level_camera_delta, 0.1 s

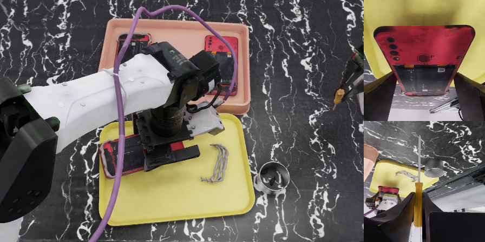R 298 553 327, -21 96 -15, 56 -1 -83, 10. L -71 664 263, -10 99 -5, 30 -2 -95, 81. Camera 710, 0 90 44, 100 0 0

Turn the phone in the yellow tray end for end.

R500500500500500500490 L498478498502433500481
